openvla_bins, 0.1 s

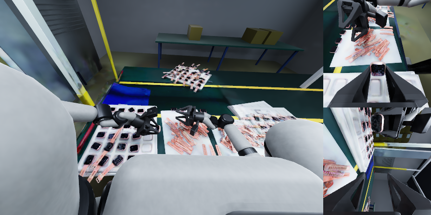R 90 40 577, -97 -11 22, -8 -71 -70, 56. L -25 109 510, 77 44 46, 3 70 -71, 36. Base. Camera 567, 4 -70 -71

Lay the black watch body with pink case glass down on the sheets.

125 130 124 129 126 130 161 130 122 131 130 134 122 70 128 128 128
